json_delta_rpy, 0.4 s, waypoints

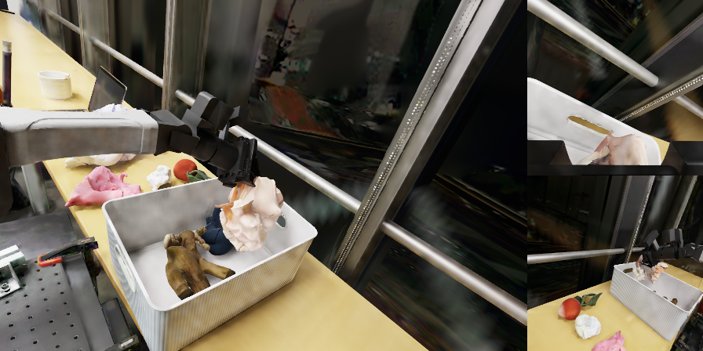R 661 4 214, 89 -15 -44, 16 -79 59, 30. Camera 281 -387 560, 62 62 -49, 77 -60 22

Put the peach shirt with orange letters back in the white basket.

{"arm": {"position": {"x": 16.0, "y": -5.9, "z": -32.8}, "rotation": {"roll": -0.7, "pitch": -0.1, "yaw": 0.5}, "grip": 0.26}}
